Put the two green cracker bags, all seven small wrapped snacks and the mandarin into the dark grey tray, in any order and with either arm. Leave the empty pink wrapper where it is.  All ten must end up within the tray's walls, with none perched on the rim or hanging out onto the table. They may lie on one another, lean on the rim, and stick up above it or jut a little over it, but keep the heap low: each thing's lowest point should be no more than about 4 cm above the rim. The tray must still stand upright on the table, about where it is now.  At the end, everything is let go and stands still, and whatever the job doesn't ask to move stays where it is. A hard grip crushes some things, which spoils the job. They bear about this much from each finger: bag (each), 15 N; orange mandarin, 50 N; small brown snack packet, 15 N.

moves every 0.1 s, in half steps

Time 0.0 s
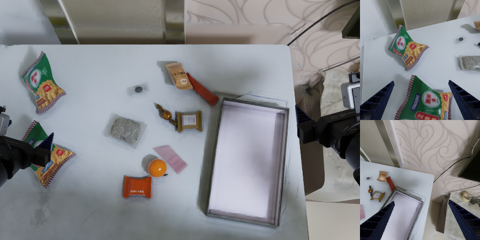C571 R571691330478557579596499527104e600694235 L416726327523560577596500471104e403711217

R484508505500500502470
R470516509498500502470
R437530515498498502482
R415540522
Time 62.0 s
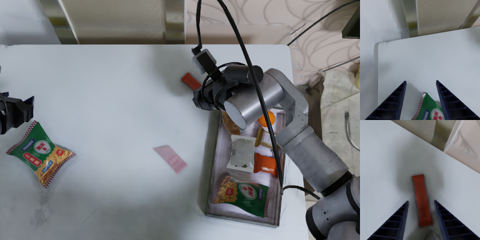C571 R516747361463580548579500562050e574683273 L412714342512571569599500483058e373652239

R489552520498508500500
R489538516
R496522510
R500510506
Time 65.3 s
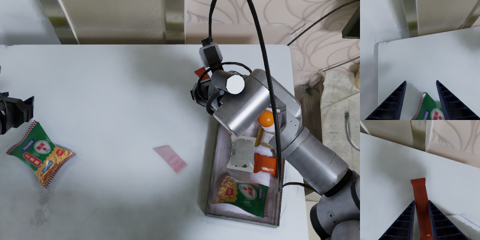C571 R521738356481581556595500532027e576682273 L412714342512571569599500483058e373652239

R567484399502556500490
R567488401504562500490e532540453
R569496399502560500490e520540455
R565500399502556502490
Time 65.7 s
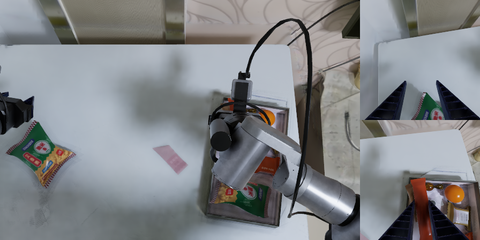C571 R537737335509580559599500485027e584689264 L412714342512571569599500483058e373652239

R558508419502542502490
R545516434502530500490
R526528465502516500490
R505540486e512496491
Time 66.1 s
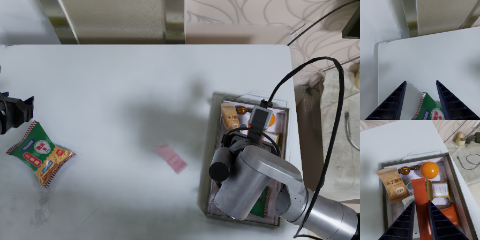C571 R545742324520580557594500467027e586693257 L412714342512571569599500483058e373652239

R502534498e512488501
R502520502
R498506506
R500500504
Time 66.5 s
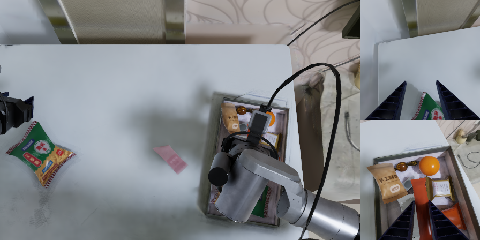C571 R545747323520580557594500467027e588692257 L412714342512571569599500483058e373652239

R498498504
R498498504
R498498504
R498496504
R498498502
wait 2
R498494500500500500514 L507506486502490500540
R498488498500500500512 L511514472502480500540
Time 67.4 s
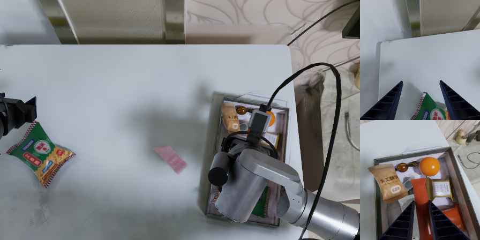C571 R545746324520580557594500467028e588692257 L412714341509570571599501487071e373652238

R510474498500500500510 L524528451498464500533
R522460501500498500500 L527530441498450500514
R559444519500492500500e560436495 L537532436498442498505
R587436532498486502500e581414480 L533530435500434500500
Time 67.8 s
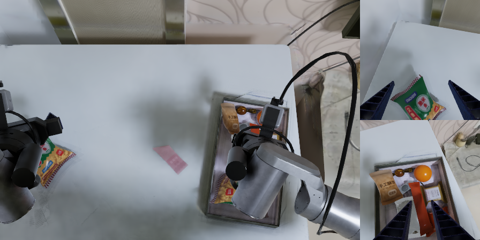C571 R550740324517581556596500471038e594686257 L415721330483571568597500524103e376665244

R610426545500486500500 L537532436500434500500
R612430545500484500500 L537532436498434498500
R618432546500484500500 L529530441498442500500
R620434546498486500500 L511522444500446508500e579370618
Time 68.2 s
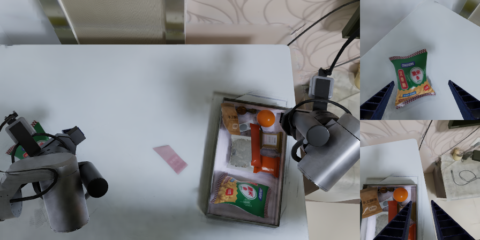C571 R575724334508582557599500487038e609666248 L424730315455574550573498568103e392668265

R606444539498490500500 L496520464502462508500e563416575
R591454534500494500500 L489518487504480508500e538462538
R557482521 L492510498502494504500
R535502512
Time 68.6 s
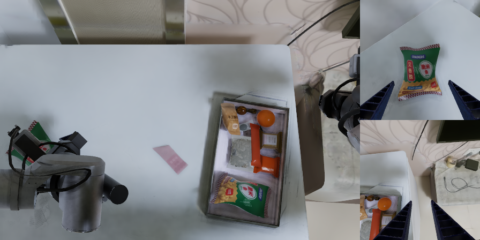C571 R589716340505582557600500491038e612659244 L423733311446572544564500577103e399659273

R512510501
R504506498 Le506484506
Le506484506
hold
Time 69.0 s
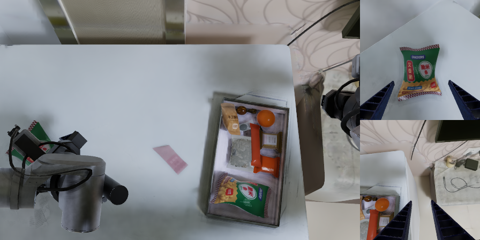C571 R591717340505582557600500491038e612659244 L423733311446572544563500577103e399658274

hold
hold
hold
hold
hold
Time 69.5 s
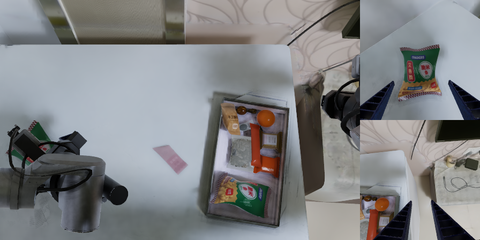C571 R591717340505582557600500491038e612659244 L423733311446572544564500577103e399657274

hold
hold
L496516504
L492530508
L479552513
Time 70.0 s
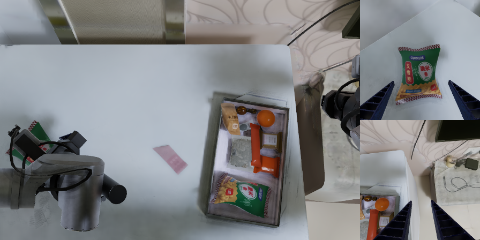C571 R591717340505582557600500491038e612659244 L422735312446572545564499577103e399658274

L473566521498498502500e506510502
L471558517e510504506
L477540517
L485528513
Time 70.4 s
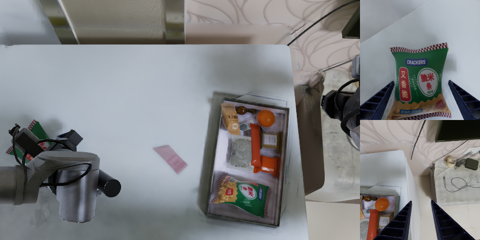C571 R591717340505582557600500491038e612659244 L417747317446572544563500578103e400660274

L490522506
L494512502
L498506498
hold
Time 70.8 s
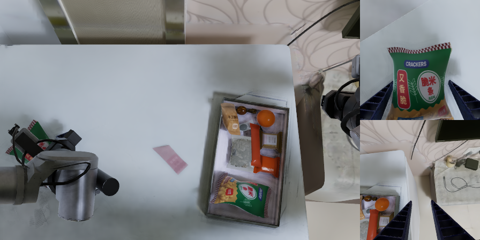C571 R591717340505582557600500491038e612659244 L416749317446572544563500578103e400661274

hold
L500502500500500500495
L500502500500500500495
L500502500500500500492
L500502500500500500492
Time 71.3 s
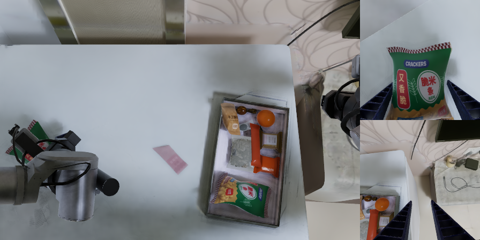C571 R591717340505582557600500491038e612659244 L416749317446572544563500578097e400661274

L500500500500500500492
L500500498500500500492
L500500498500500500492
L500500500500500500495
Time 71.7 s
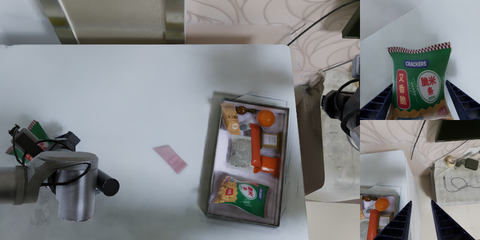C571 R591717340505582557600500491038e612659244 L416749317446572544563500578093e400661274

L500500500500500500495
L502482500498502498506
L504466500498504498500
L540448508496520494500
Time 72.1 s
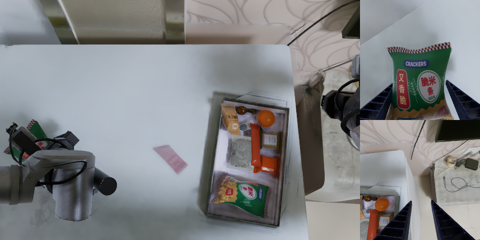C571 R591717340505582557600500491038e612659244 L417745317448573544566502575093e399658273

L574442505490534490500
L610450509491548488500
L628464510491558488500
L638478506488566489500
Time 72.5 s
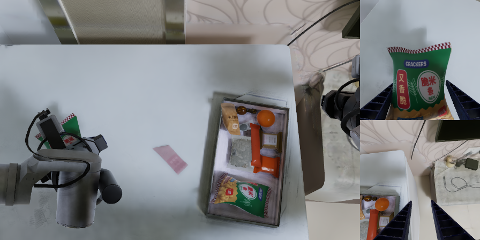C571 R591717340505582557600500491038e612659244 L436738317468580551586502551093e399652274

L636482508490568494500
L632486506492570496500e523506515
L630486506494570498500e523512513
L624490504498568498500
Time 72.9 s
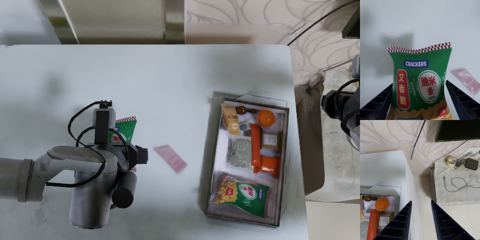C571 R591717340505582557600500491038e612659244 L466736318502585553600501494093e405652278

L622488504500568498500
L620486506504570498500
L620486506506570496500
L618488503508568494500e528518511
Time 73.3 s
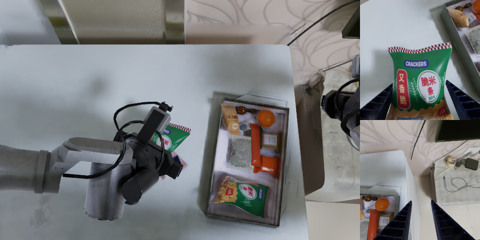C571 R591717340505582557600500491038e612659244 L492734318530583546583501444093e412652281

L620488506508568492500e531522513
L624490502506566490500
L626486506509566488500
L630488508509564486500
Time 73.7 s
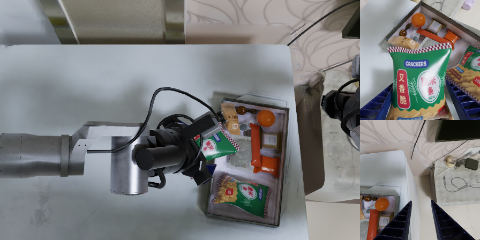C571 R591717340505582557600500491038e612659244 L519732316556578527543500410093e421655284

L618492511507554488500e573528515
L573492513504532492500e550530506
L574500509500526492500
L594512506502536490500
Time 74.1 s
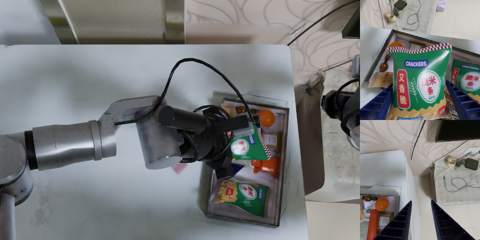C571 R591717340505582557600500491038e612659244 L538732317567574510513501401093e434661285

L578524504500528492500
L539536512498516496500
L514532509498506498500
L504524506
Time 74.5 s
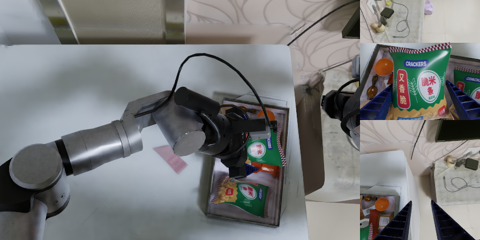C571 R591717340505582557600500491038e612659244 L547738317569572501502500400093e444669284

L500510506
hold
hold
hold
hold
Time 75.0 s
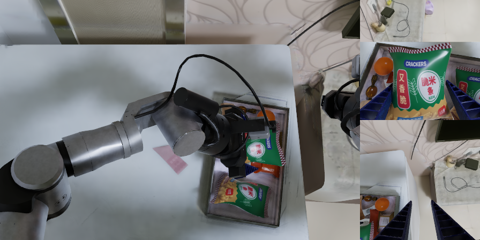C571 R591717340505582557600500491038e612659244 L546740317569572502502500400093e445670284

L498494502502502500514
L496492502502502500511
L484482501500498500507
L474472501
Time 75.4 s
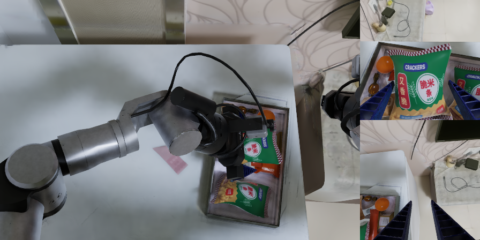C571 R591717340505582557600500491038e612659244 L544737318570572502503500400103e441668284

L452454500502490500500
L436438497502482502500
L418428492502476502500
L406426488502472502500
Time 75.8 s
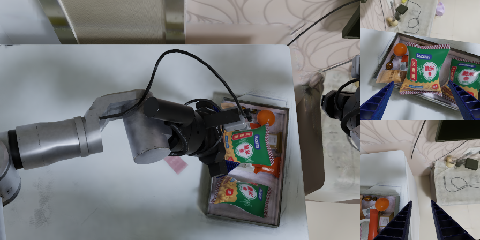C571 R591717340505582557600500491038e612659244 L532727318568572512518500402103e427658285

L395436483502468502500e395444473
L393442479500466502500e398462463
L389456475498468502500
L385466475500468502500
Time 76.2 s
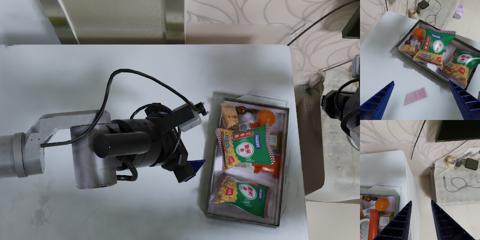C571 R591717340505582557600500491038e612659244 L505714316560573531546500411103e404647277

L393482473500474502500
L405492474500480502500
L431498481500486502500
L453500486500492502500e466504466
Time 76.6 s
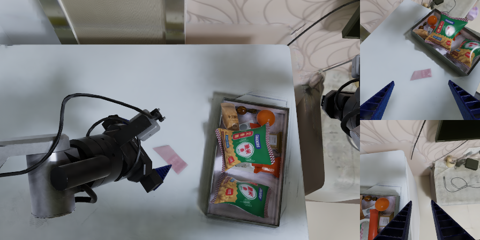C571 R591717340505582557600500491038e612659244 L489712312555574539557501418103e391643267

L478500493e483508483
L492500498
hold
hold
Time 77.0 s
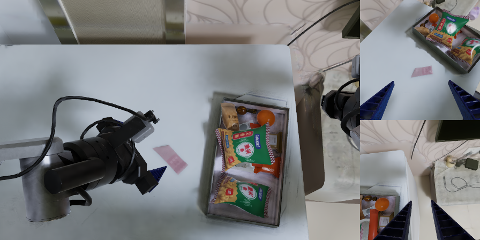C571 R591717340505582557600500491038e612659244 L486712311554574539558501419103e389644265

hold
hold
hold
hold
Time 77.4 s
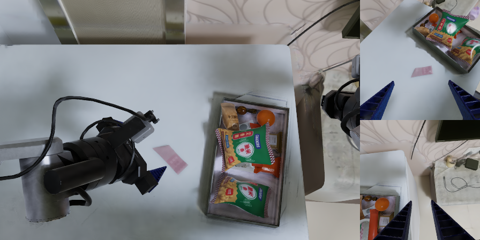C571 R591717340505582557600500491038e612659244 L486712311554574539558501419103e389644265

hold
hold
hold
hold
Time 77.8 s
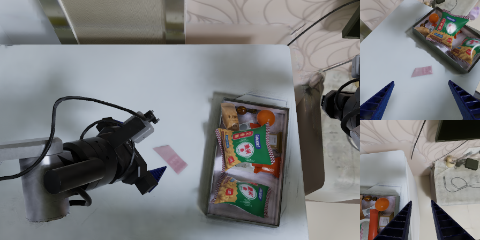C571 R591717340505582557600500491038e612659244 L486712311554574539558501419103e389644265

hold
hold
hold
